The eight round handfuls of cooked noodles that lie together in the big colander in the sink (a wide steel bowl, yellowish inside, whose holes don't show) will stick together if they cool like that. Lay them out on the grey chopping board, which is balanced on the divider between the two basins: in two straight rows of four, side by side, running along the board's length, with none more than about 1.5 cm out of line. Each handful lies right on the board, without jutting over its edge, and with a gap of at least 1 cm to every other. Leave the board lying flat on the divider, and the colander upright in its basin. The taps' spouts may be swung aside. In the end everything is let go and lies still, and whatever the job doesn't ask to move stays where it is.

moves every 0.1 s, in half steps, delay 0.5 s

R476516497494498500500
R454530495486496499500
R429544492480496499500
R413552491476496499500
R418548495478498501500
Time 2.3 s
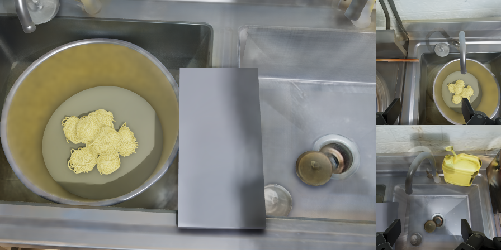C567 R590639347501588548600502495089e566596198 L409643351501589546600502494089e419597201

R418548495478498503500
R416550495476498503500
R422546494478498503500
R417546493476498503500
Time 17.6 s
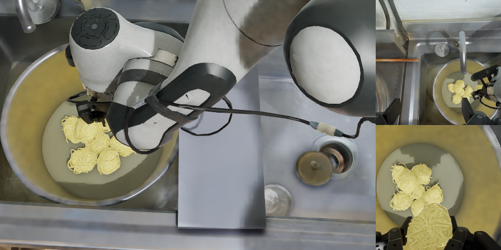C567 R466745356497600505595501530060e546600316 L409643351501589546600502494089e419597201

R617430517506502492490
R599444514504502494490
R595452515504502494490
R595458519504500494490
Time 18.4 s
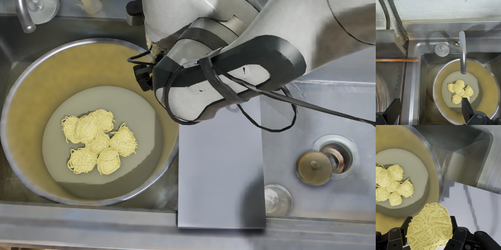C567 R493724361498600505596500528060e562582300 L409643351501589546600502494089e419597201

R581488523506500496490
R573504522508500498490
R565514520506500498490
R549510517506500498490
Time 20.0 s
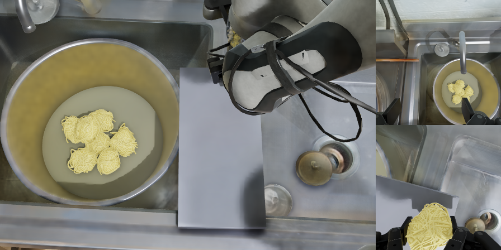C567 R525729367499600505596500526060e570579297 L409643351501589546600502494089e419597201

R495496522506502498490
R495496522506502498490
R495496520506502498490
R495496518
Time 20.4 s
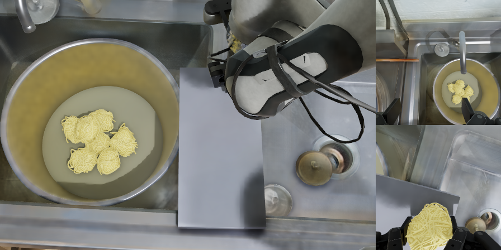C567 R525731367499600504596499526060e570580299 L409643351501589546600502494089e419597201

R495498514
R496500508
R498500504
hold
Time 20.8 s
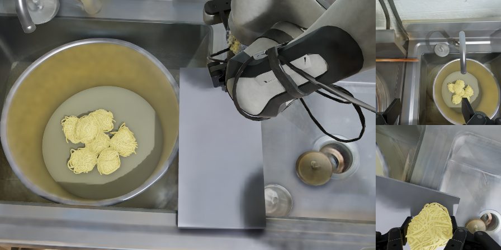C567 R525731367500600506596499526060e570581299 L409643351501589546600502494089e419597201

hold
hold
hold
hold
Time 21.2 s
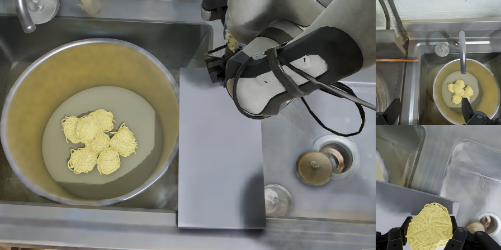C567 R524731369500600508597498526060e569581300 L409643351501589546600502494089e419597201

R504504496
R506510494
R506512494
R502510494
R500506494
R498502496
hold
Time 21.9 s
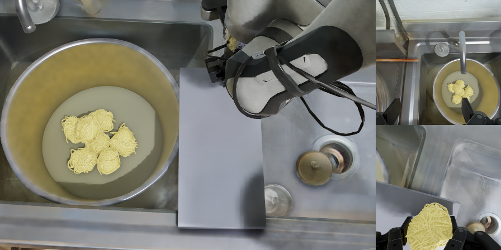C567 R524731370500600507597498526060e569581300 L409643351501589546600502494089e419597201

hold
hold
R498500498500500500528
R500500496500500500528
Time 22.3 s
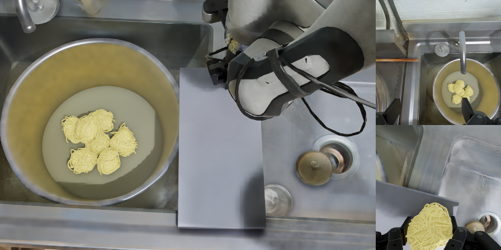C567 R525733369501600507597497526060e569582301 L409643351501589546600502494089e419597201

R500500496500500500528
R502500498500500500520
R502500498500500500507
hold
hold
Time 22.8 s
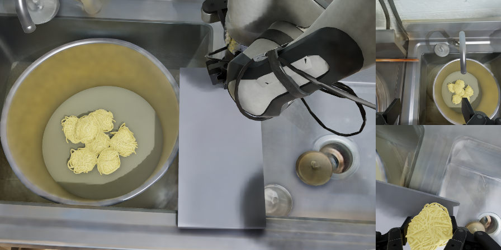C567 R525732369501600507597498526060e569582301 L409643351501589546600502494089e419597201

hold
hold
hold
hold
